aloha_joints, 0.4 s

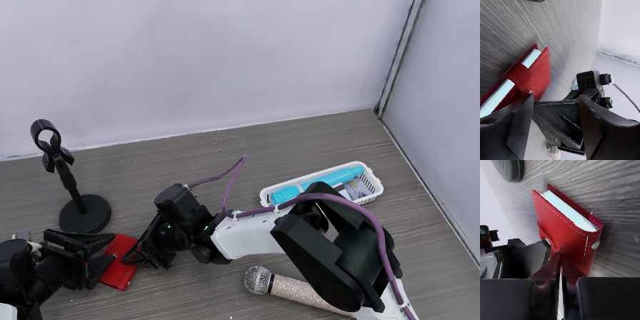R joints 40 134 85 11 -14 79, 393 137 28, 41 69 -60, -32 -50 -80, 0. L joints -4 109 34 48 25 -78, 406 177 52, 78 -47 -42, 37 -21 91, 49. Camera -41 5 741, 67 -14 -73, -20 -98 1
[-0.062, 1.907, 0.592, 0.833, 0.437, -1.361, 0.54, 0.702, 2.341, 1.480, 0.193, -0.252, 1.386, 0.00]

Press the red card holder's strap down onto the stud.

[-0.045, 1.678, 0.601, 0.572, 0.452, -1.353, 0.55, 0.698, 2.221, 1.465, 0.082, -0.243, 1.385, 0.17]
